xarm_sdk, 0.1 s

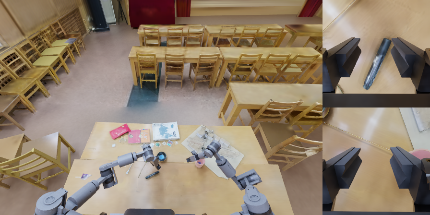R 466 -272 169, 31 15 -94, 38 -92 -2, 40. L 435 28 74, -1 -15 -99, -66 -74 12, 43. Camera -54 -45 1370, 68 2 -73, 1 -100 -2
right.set_servo_cartesian([466.5, -271.6, 169.1, -178.7, -20.0, 22.1])
right.set_gripper_position(461)
left.set_servo_cartesian([435.4, 28.1, 74.0, 173.1, -5.2, -40.9])
left.set_gripper_position(493)

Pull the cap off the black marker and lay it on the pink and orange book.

right.set_servo_cartesian([459.8, -242.0, 172.1, -179.4, -26.2, 27.2])
right.set_gripper_position(543)
left.set_servo_cartesian([420.6, 23.5, 74.8, 178.2, -1.8, -56.5])
left.set_gripper_position(558)
